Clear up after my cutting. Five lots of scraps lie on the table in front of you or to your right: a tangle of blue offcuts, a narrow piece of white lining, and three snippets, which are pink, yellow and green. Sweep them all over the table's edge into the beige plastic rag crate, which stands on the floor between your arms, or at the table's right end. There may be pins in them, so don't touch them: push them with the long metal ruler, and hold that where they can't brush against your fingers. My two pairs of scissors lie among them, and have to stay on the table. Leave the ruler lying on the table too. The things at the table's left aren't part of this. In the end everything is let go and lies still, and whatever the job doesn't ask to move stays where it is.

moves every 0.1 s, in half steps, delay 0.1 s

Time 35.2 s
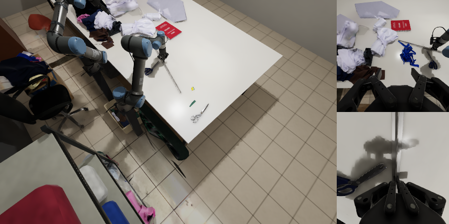C563 R491821567508598484589500545004 L361718615536588532567500426088

R495500528499486499497
R498500514500494500497
hold
hold
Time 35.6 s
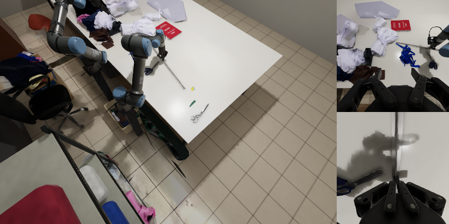C563 R490821572510598484585500553004 L361718615536588532567500426088

hold
hold
R499498504499496499497
R496498507497492497497
R485498516497484497497
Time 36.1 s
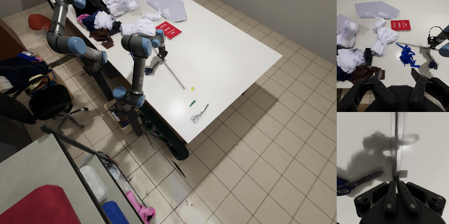C563 R490821572510598484585500553004 L361718615536588532567500426088

R477500522497478497497
R468500525496472499497
R468500525499470499497
R467500524499470499497
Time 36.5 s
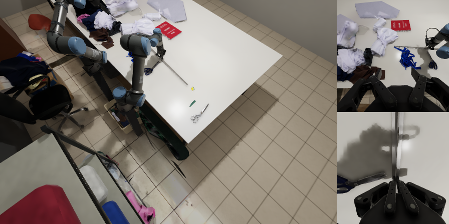C563 R486821576514598483576500565004 L361718615536588532567500426088

R467500524499470499497
R464496524499470499497
R463498523499468499497
R461498519500470497497
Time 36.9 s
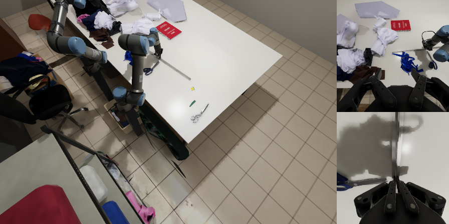C563 R481821580517597485564500577004 L361718615536588532567500426088

R462496517500470497497
R461496513499470499497
R461496510499470499497
R462496506499474499497
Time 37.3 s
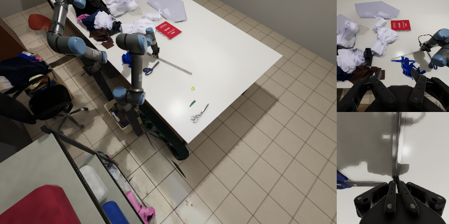C563 R473821584521597488546500589004 L361718615536588532567500426088

R466496504500478497497
R482496502500486497497
R492496500501494499497
R500496500
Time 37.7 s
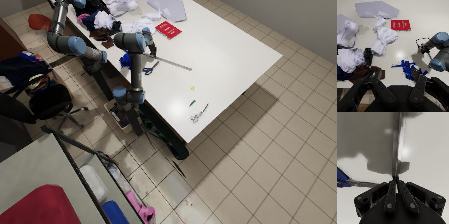C563 R468821584524597491535500594004 L361718615536588532567500426088

R499496499
R500496500
R500496500
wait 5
R510498495499498499497
R518498492497494497497
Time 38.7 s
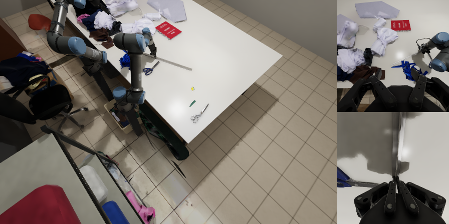C563 R468821584524597491535500594004 L361718615536588532567500426088

R538498486498490496497
R547502481500486497497
R553502481500484497497
R549502485499482499497
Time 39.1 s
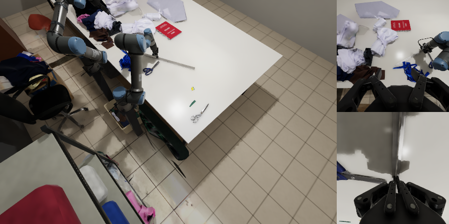C563 R475820582526596492529500596004 L361718615536588532567500426088

R542500490499480499497
R538500491499480499497
R527500495500478497497
R520500499500478497497
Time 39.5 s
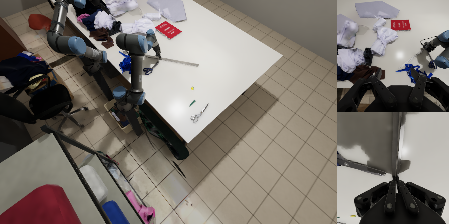C563 R482820580528596495517500599004 L361718615536588532567500426088

R501502501500478500497
R489502503500482500497
R487502502500488500497
R493500502
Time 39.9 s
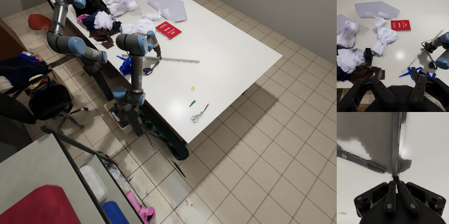C563 R483820580529596499504500600004 L361718615536588532567500426088

hold
hold
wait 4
R497500500499498499497
R496500499500494497497
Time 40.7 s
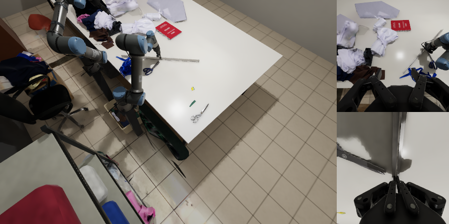C563 R482820580529596499503500600004 L361718615536588532567500426088

R492500500500486497497
R492500503501480499497
R512500508500478500497
R534500510500480500497
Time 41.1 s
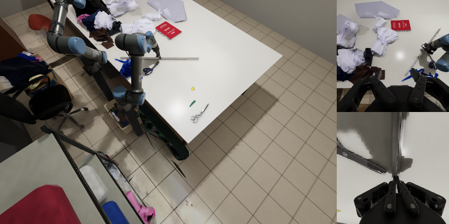C563 R481820581530595502494500600004 L361718615536588532567500426088

R568500511500490500497
R584504512
R597504513500500497497
R597506513
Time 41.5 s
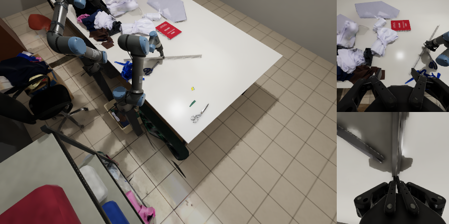C563 R493820583530595504487500599004 L361718615536588532567500426088

R596504526499496499497
R595504536500494500497
R576504562500482500497
R560506577500472500497
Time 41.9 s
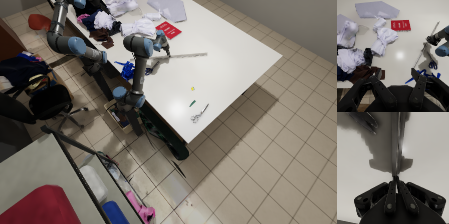C563 R510820588531595505484500599004 L361718615536588532567500426088

R531506575499470499497
R515506557499476499497
R501506528500488500497
R499504513
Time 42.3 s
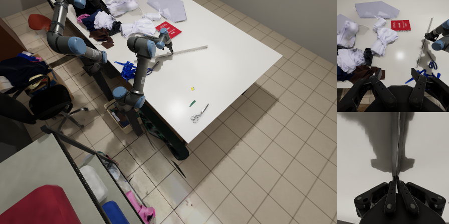C563 R516820600531595510469500595004 L361718615536588532567500426088

R500506500
R501504499
R501504499
hold
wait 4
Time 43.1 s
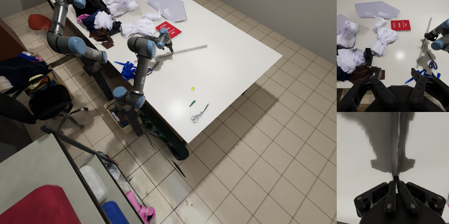C563 R516820601530595511467500594004 L361718615536588532567500426088

hold
R500500503499496499497
R497500506500492497497
R489500509500486497497
R479500511500484500497
R465498506500484500497
R455496502500484500497
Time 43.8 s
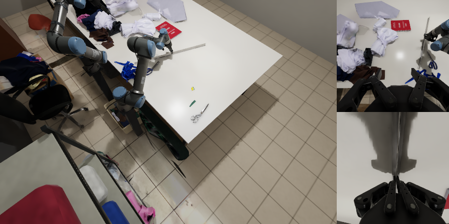C563 R514821603530594513459501591004 L361718615536588532567500426088

R446494496501486499497
R445494495500488500497
R444494489500490500497
R444496487500492500497
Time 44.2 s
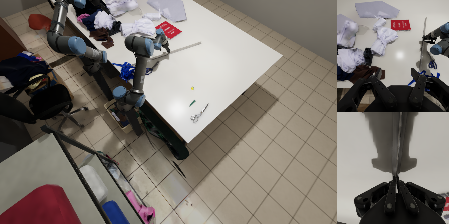C563 R506821602530594515453501588004 L361718615536588532567500426088

R444496484503492500497
R444496484503492500497
R444496481501492499497
R444494481500494500497
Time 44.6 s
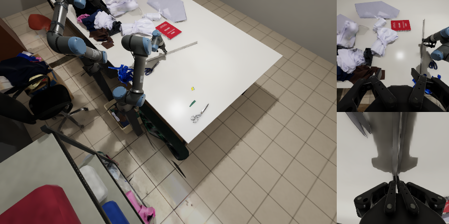C563 R495821599529594518448500585004 L361718615536588532567500426088

R444496481500494500497
R445496479500494500497
R445494479501494499497
R445496477501494499497
